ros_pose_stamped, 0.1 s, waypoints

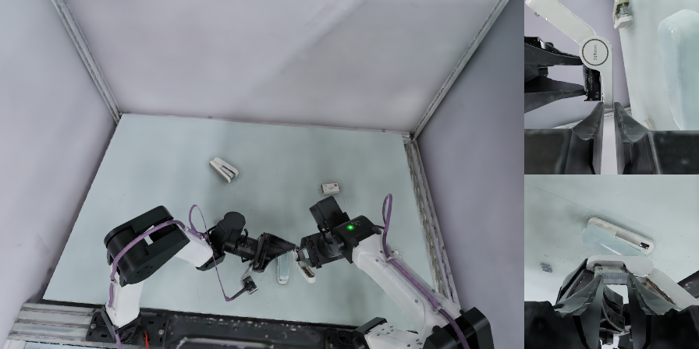R 206 -144 117, 21 11 -97, -91 -35 -23, 24. L 225 -101 95, -19 -96 -20, 17 17 -97, 8. Camera -84 -28 938, 54 2 -84, 7 -100 2
right_pose: {position: {x: 0.2057, y: -0.1436, z: 0.1173}, orientation: {x: -0.820, y: 0.560, z: -0.056, w: 0.104}}
right_gripper: {position: 0.0237}
left_pose: {position: {x: 0.2246, y: -0.1009, z: 0.0947}, orientation: {x: -0.128, y: -0.764, z: 0.632, w: 0.017}}
left_gripper: {position: 0.0082}

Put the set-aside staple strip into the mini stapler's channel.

right_pose: {position: {x: 0.2077, y: -0.1419, z: 0.1202}, orientation: {x: -0.817, y: 0.563, z: -0.057, w: 0.111}}
right_gripper: {position: 0.0000}
left_pose: {position: {x: 0.2245, y: -0.1012, z: 0.0951}, orientation: {x: -0.130, y: -0.764, z: 0.631, w: 0.022}}
left_gripper: {position: 0.0000}
